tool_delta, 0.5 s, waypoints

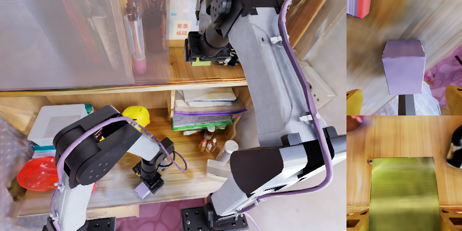R 97 280 439, -7 78 63, 99 -1 11, 50. L -67 725 203, -11 99 -12, 72 -1 -70, 78. Camera 807, 5 79 61, 100 -6 0

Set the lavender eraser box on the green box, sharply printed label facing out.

R500500500501500499495 L491500501500496500501
